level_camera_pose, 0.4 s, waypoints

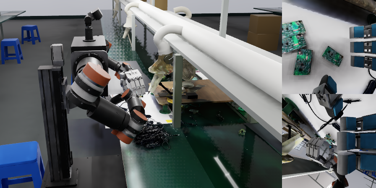R -150 771 1833, 61 9 78, 79 0 -62, 0, tips -98 -73 130, -84 -88 118, -50 -88 91, -26 -102 86. L -68 775 2124, 11 99 6, 72 -4 -70, 48, tips -101 62 138, -105 125 139, -77 139 137, -47 149 131. Camera 838, 0 34 94, 100 0 0
R462693708561509578579500438000t500500500i500500500m500500500r500500500 L483694781511599506572496430048t500500500i500500500m500500500r500500500

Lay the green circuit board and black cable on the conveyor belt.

R462693708561509578579499438000 L483694782510599506573497432052t500501499
